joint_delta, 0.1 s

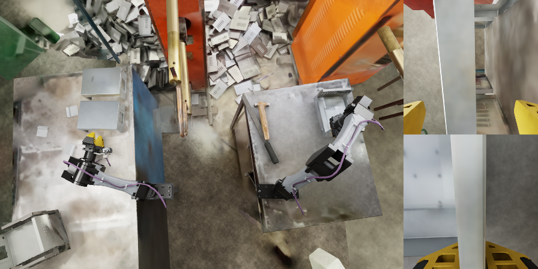R joints -39 112 97 -75 8 47, 273 -561 114, -9 -10 -99, -99 -6 10, 11. L joints 71 141 51 79 84 101, 281 613 21, 97 -23 -2, -1 2 -100, 73. Camera 23 -6 1257, 21 5 -98, 0 -100 -5

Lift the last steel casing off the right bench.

R570431532462531529489 L549424448483513461501
